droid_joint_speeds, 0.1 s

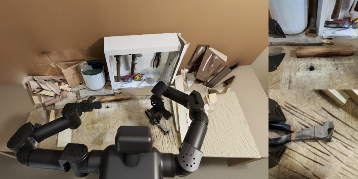R joints -90 -33 106 -77 32 -80 58, 371 -179 11, -14 -11 -98, -62 78 0, 60. L joints -70 87 -78 -143 10 56 -29, 469 307 133, 68 -5 -73, -73 -9 -67, 36. Camera -119 -9 1181, 56 1 -83, 3 -100 1

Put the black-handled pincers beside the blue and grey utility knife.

[-0.18, 0.03, 0.23, -0.07, 0.13, 0.10, -0.33, 0.82, 0.00, -0.02, 0.00, 0.00, 0.00, 0.01, 0.00, 0.67]
